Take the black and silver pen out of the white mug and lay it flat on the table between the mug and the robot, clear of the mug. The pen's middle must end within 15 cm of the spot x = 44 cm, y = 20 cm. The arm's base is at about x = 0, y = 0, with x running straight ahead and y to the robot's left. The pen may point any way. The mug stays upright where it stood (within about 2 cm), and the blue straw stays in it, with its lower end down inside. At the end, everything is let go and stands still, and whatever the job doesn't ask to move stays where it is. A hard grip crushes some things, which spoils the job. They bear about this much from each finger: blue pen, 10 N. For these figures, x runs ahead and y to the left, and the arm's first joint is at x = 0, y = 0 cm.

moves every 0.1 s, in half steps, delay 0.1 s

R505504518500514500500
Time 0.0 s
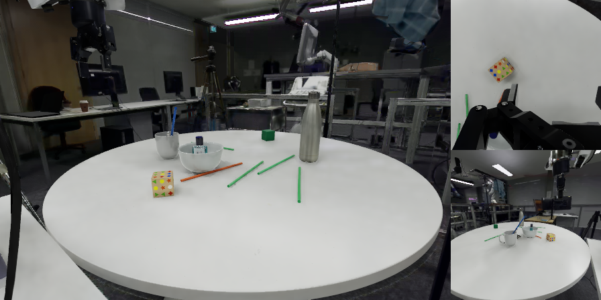C516 R419498406505599485413512547088e362405310

R512506533502528498500
R517510553504542498500
R523512569504550498500
R524514577504556500500
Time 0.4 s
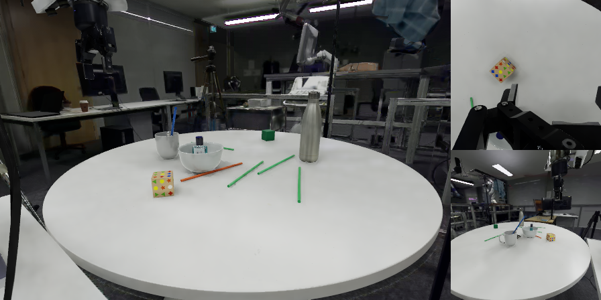C516 R420499409506599486419513558088e363405313

R526514581502558500500
R526516583502558502491
R524516585504558502491
R524516583504560502489
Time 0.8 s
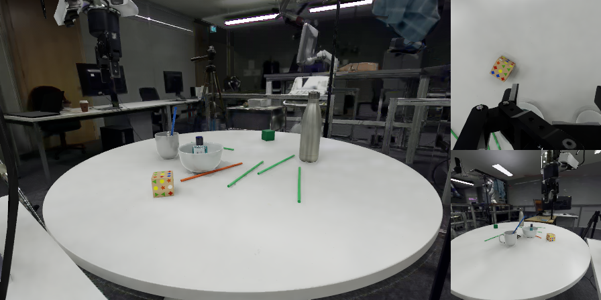C516 R423502418504599487438513577082e368403322

R524516583504560502500
R522516581504560502492
R522518581504560502500
R522520579504560502492
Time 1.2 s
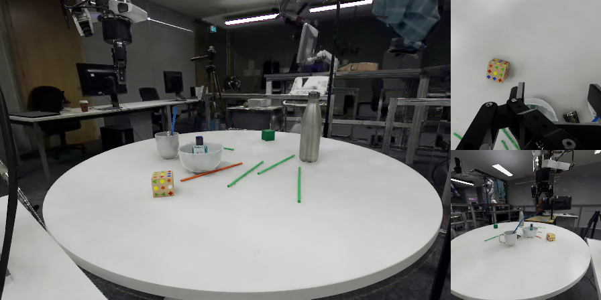C516 R426504428502599488462512592072e374402332

R522520579504560500500
R522522577504558500492
R524522577504558500500
R526524575504558500492
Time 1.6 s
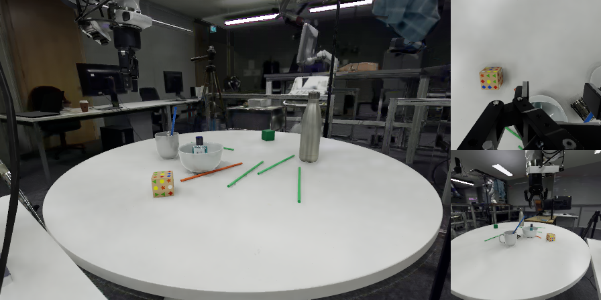C516 R429508437500600490490509599063e380403340

R528524573504558500500
R529526571504558498492
R529528571504558498500
R529530569502558496492
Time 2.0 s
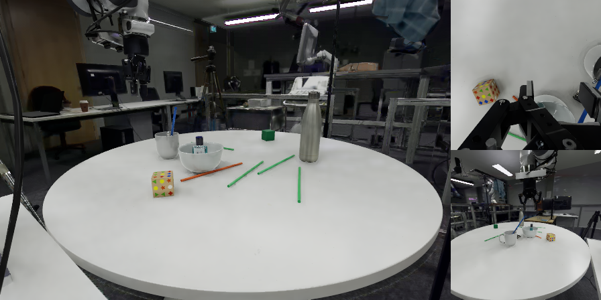C516 R431512446498600494518507598054e386405347

R529530569502558496500
R527532569502558496492
R527534569502558496500
R525536567502556496500
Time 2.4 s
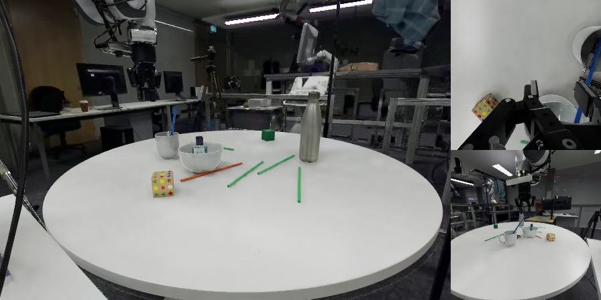C516 R434516454498600496546504589045e391407353

R523538565502556496500
R521528551502540498500
R520524545502536498500
R520522541502534496500
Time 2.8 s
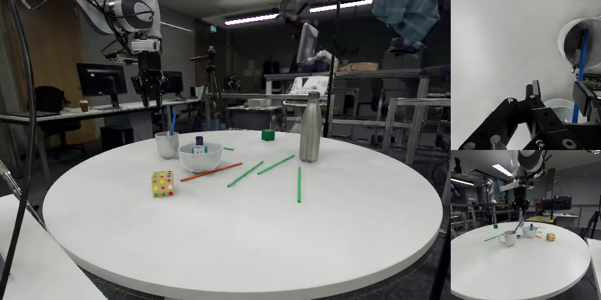C516 R436522461498600498566503575044e396410359

R520518537502532496500
R516516533500528496500
R515516529500524496500
R515514527500522496500
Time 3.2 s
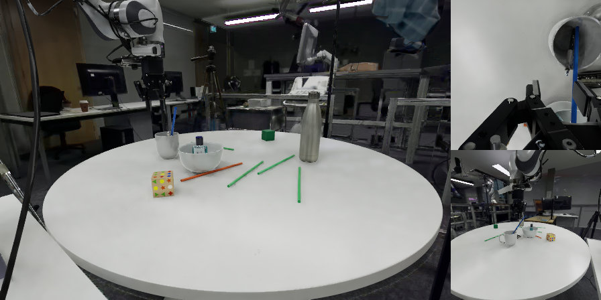C516 R437525465498600499576502565044e398412362

R515514527500520496500
R515514525500518496500
R515512525502518496500
R513510523502514498500
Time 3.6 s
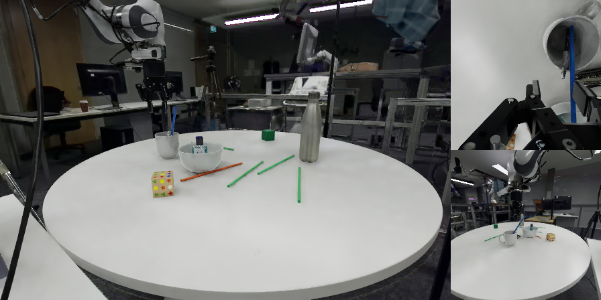C516 R438527467499600500582501558044e399414365

R513506517500510498500
R511502513500506498500
R511500513
R509498512
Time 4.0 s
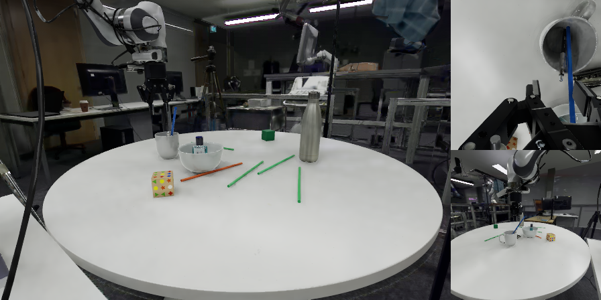C516 R439528468499600500584501555044e399415366

R509498512
R508500510
R506500506
hold
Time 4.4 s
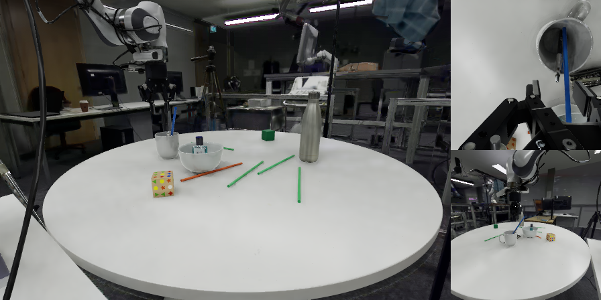C516 R440528470499600501584500554044e400415366

hold
hold
R498498496
R498498496
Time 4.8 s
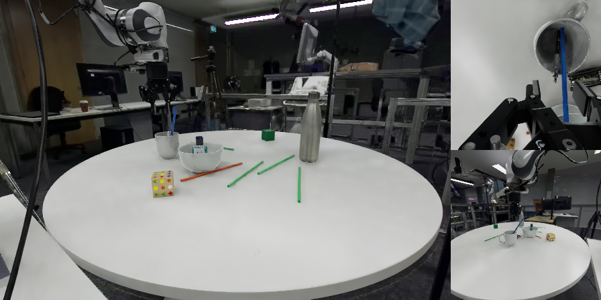C516 R440528470500600500585500553044e400415367

R498498496
R498498496
R498498496
R498498496
R498498496
R498498496
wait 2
R504502496492506496480
R510504492486512493480
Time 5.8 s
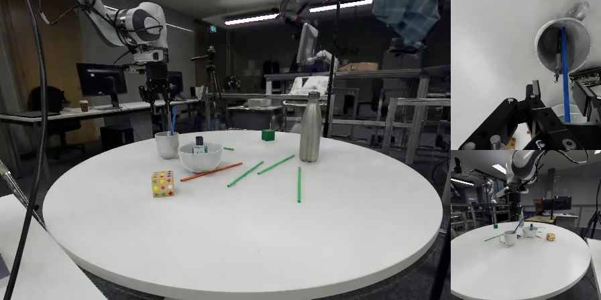C516 R440528470500600500585501553042e400416367

R517512489477520489483
R522522493471524487493
R524532491467528486500
R526540491465530484500
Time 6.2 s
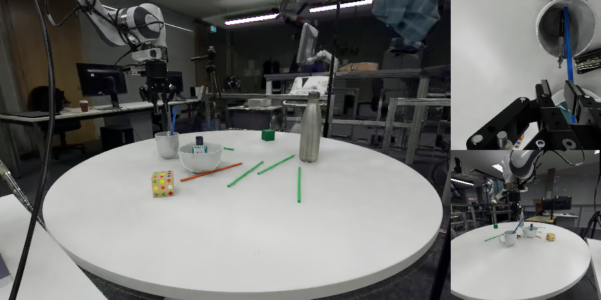C516 R442528466505599487589501545024e400417370

R526554495465530484500
R526564499465528486500
R519570515478520491500
R515568529488512497500
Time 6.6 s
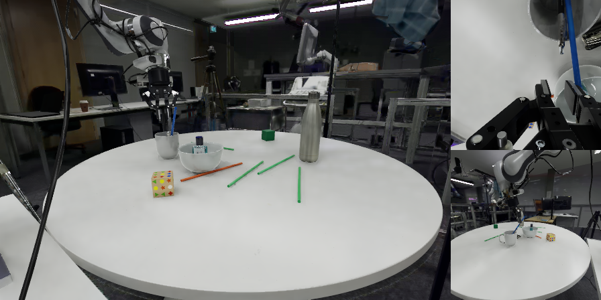C516 R445534462510594468595500531024e401424378

R510562534494504498500
R507542528
R503532526
R501528524e489526527
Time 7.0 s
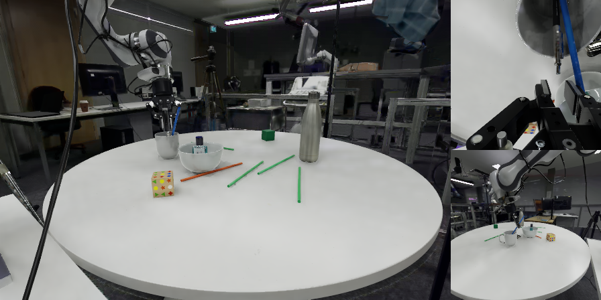C516 R446541464511593464596500527024e402430385

R501524520e487522525
R495526520
R489530523502500506500
R489532523504500508500
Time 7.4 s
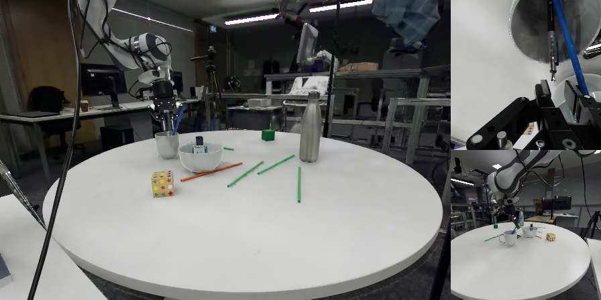C516 R447543466513592463596497528024e401433387

R491528520504502508500
R493526518504502508500
R491524520504502508500
R491522518504502508500e491514514
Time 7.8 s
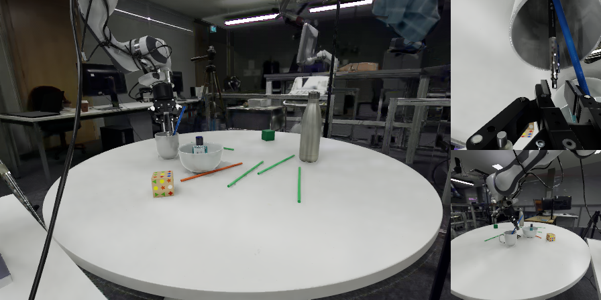C516 R446545467513592462596497528024e401434389

R491520516504500508500e491512512
R491518516504500508500
R491516516504498508500
R493516516506498510500
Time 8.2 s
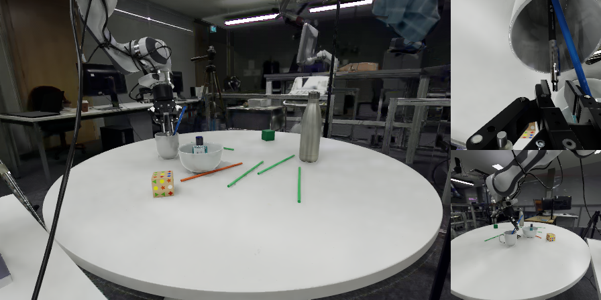C516 R446545467513592462596497527024e400435390

R495516514506498510500
R497516512504498508500
R500512510504498504500
R500508508
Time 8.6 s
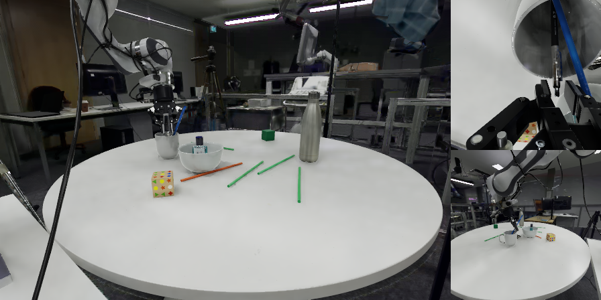C516 R445547468510592463596500527024e400435390

R500504506
R498500502
hold
hold
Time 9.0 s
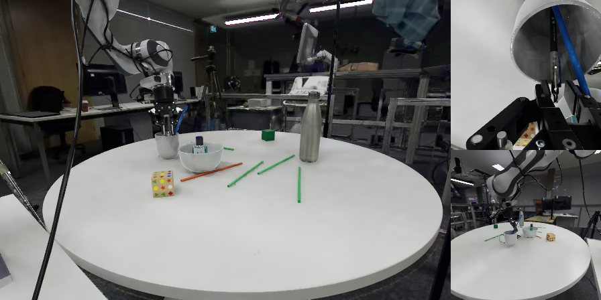C516 R445548469510593464596500527024e400436390

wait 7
R500498498500500500476
R500498498500500500476
R500498498500500500479
R498498498500500500488
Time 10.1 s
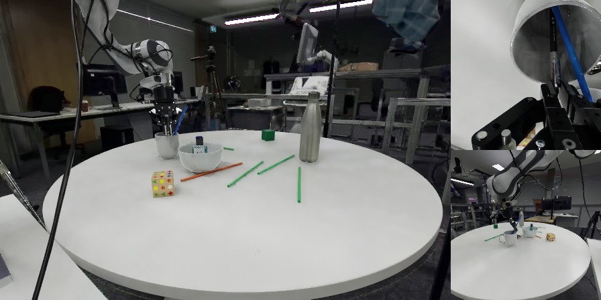C516 R445548469510593465596500527011e400436390

R498498498500500500490
R500498498500500500490
R500498498500500500490
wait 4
R498490494496500500490
R498484490494500498490
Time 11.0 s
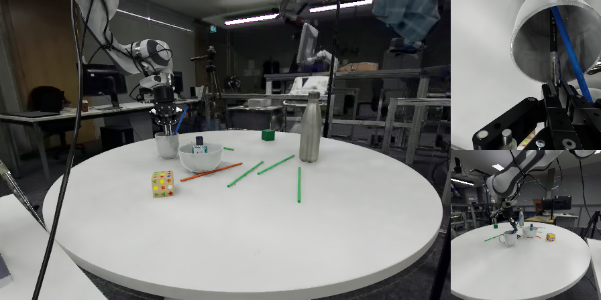C516 R445548469510593465596500527010e400436390

R495468482492500498490
R495456476488500499490
R494442466490500496490
R496432460490500496490
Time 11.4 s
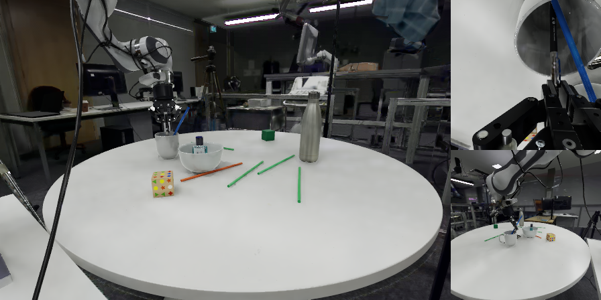C516 R445544468510592463596501527010e399434389

R500420450492498496490
R501412440494498496490e470440453
R505410432494498496490e467436448
R504410428494498498490
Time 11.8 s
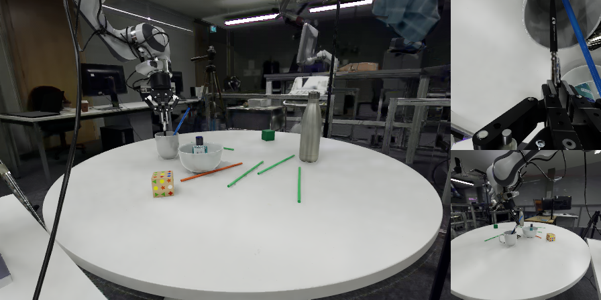C516 R444534464511592462596500527010e397429385

R497418432
R495428438
R496454452
R496476466
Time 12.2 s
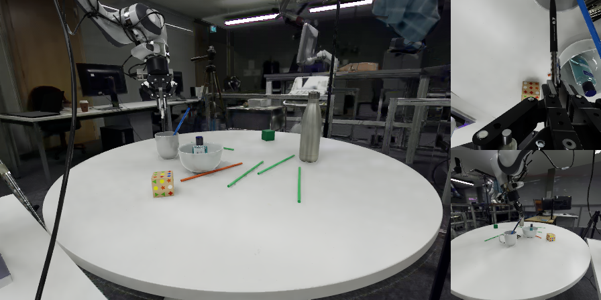C516 R445521457511592462596499527010e394421378

R497492478
R497500484
R499502488
R500500492
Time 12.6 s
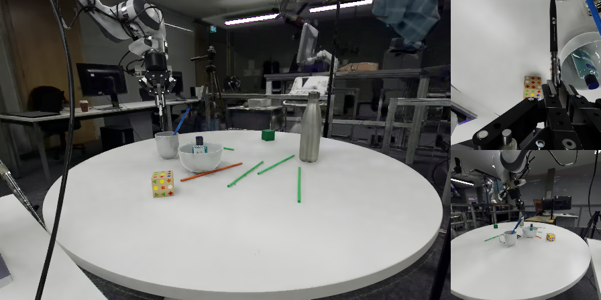C516 R444520454511591461596500527010e393419375

R502498496
hold
hold
hold
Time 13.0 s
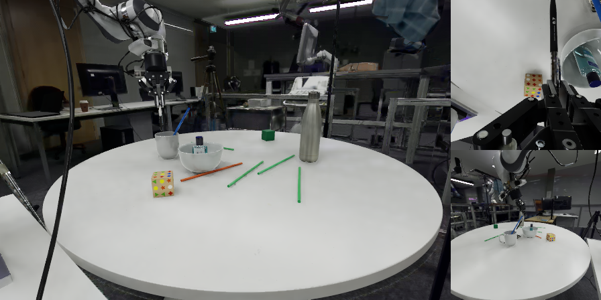C516 R444520453511591460596500528010e393419375

hold
hold
hold
hold
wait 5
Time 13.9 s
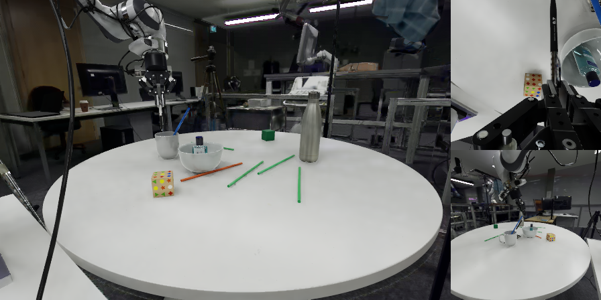C516 R445519453511591460596500527010e393419375

hold
R492506496508496504490
R484510491518494509490
R471516483531488515490
R465518472541486518490
R458520458547484520490
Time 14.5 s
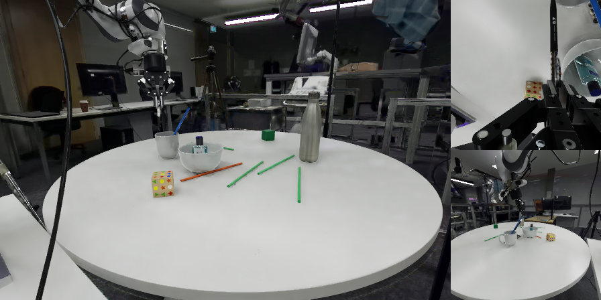C516 R442521454508594467595503531010e393417372

R452522450551484520490
R445528447553482521490
R441534445553482519491
R441544443551482520491
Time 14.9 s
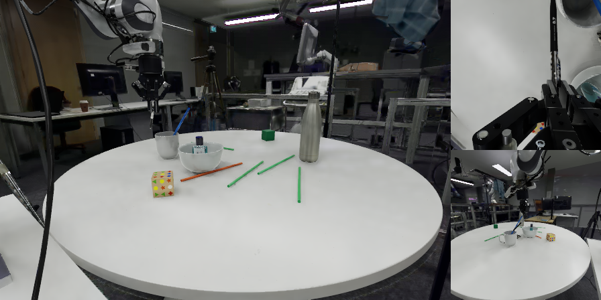C516 R437525452498599490592506540010e391410361

R443552443551484518491
R445564445549484518491
R449574444547484516491
R464558452534490508491
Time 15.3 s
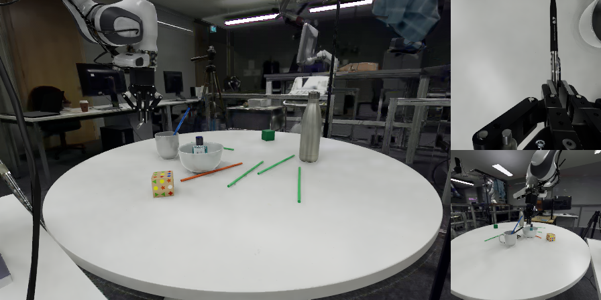C516 R429533448484598514587507549010e389406352

R474564455528492505491
R476568461526492503491
R476580463526492505491
R488570467518496499491
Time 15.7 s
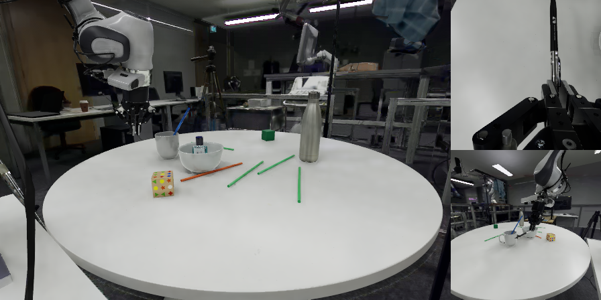C516 R423542444475592529583505555010e389406352

R496580466510498498491
R501586470508498498491
R499590472508498498491
R503582472
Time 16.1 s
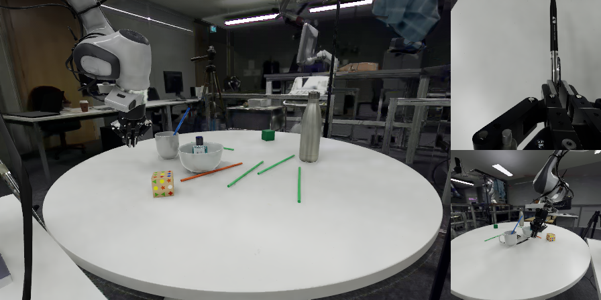C516 R419552442471588537582502558010e391409357

R509576476
R511564481498500494491
R513556483498502494491
R513550483498502494491
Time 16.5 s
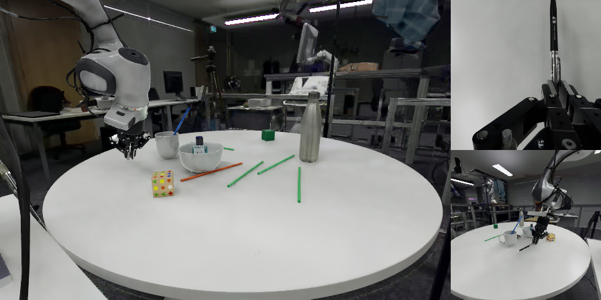C516 R418561441470587539581502559010e394412364

R513544481498502494491
R513538481496502494491
R513536479496504494491
R513534479496504494491
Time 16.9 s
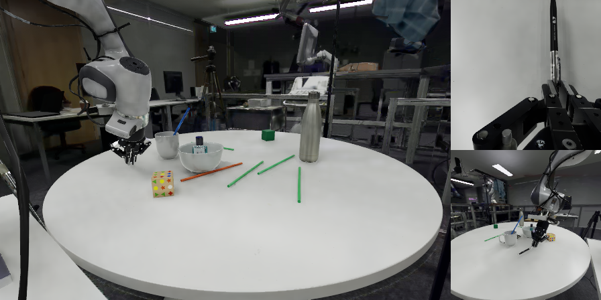C516 R418566441469586540580501560010e396415367

R513534479494504494491
R513530477494504492491
R513526477494504492491
R513520477494504492491
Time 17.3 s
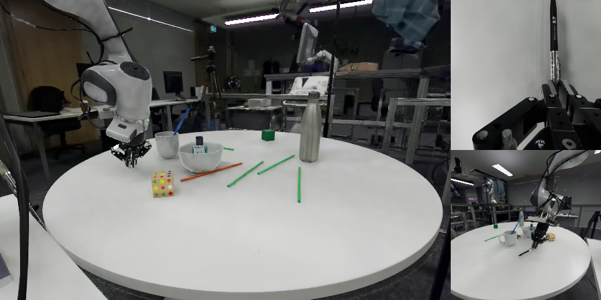C516 R418568441469586541580501559010e397416369

R513516477494502494491
R513514477494502494491
R513514477494502494491
R511512477494502494491
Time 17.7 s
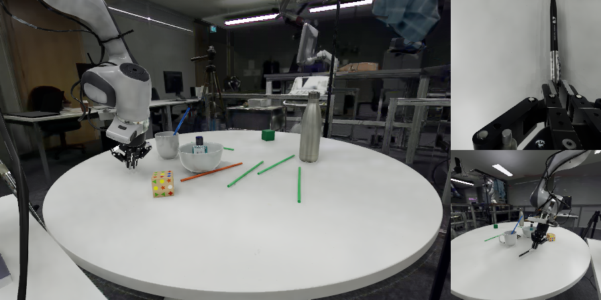C516 R418569441470587540581500559010e397416370

R505508482
R499504486
R498500490
R498498494
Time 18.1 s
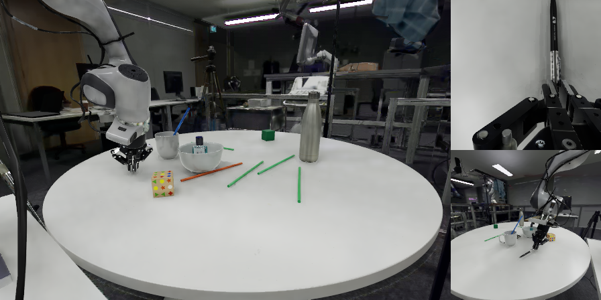C516 R420571439472588539581500558010e398417371

R498496496
R500496498
R500494498
R500494500
R500494500
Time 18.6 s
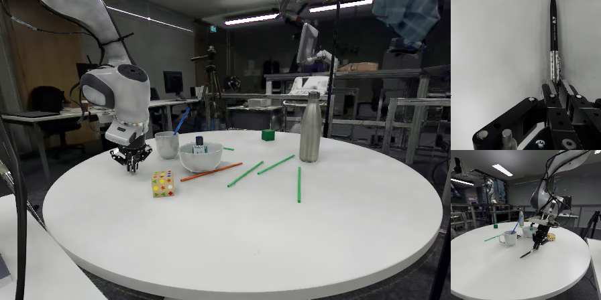C516 R420571438472588538581500558010e398417371

R500494500
R500494500
R498496498
R498498498
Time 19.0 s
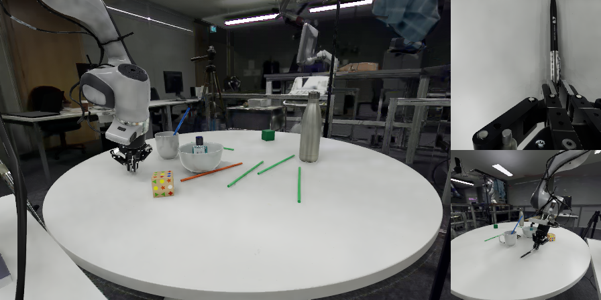C516 R420571438472588538581500559010e398417370

hold
hold
hold
hold
R500500502500502502517
